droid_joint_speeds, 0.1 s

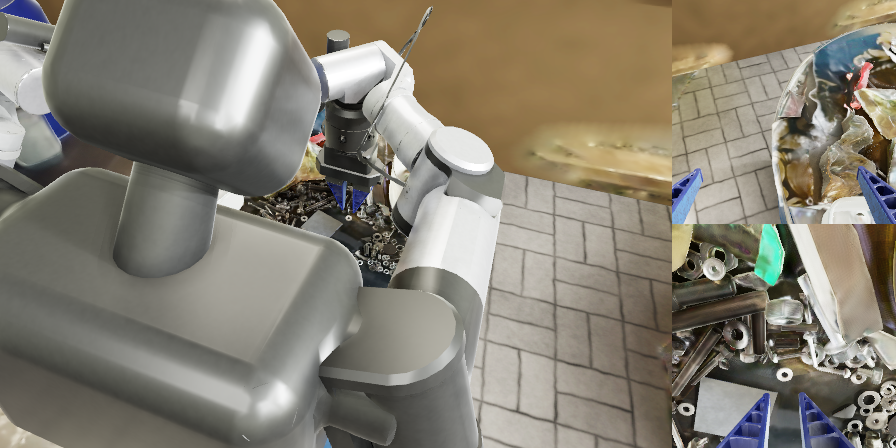R joints -89 -18 57 -51 -75 95 -40, 439 -20 37, -1 0 -100, 0 -100 0, 21. L joints -13 46 29 -131 59 87 82, 438 317 201, 78 -22 -58, -25 -97 3, 103. Camera -172 -220 773, 59 22 -78, 35 -94 0

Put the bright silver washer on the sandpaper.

[0.04, 0.03, 0.03, 0.05, 0.03, -0.06, -0.03, 0.80, 0.00, 0.00, 0.00, 0.00, 0.00, 0.00, 0.00, 0.00]
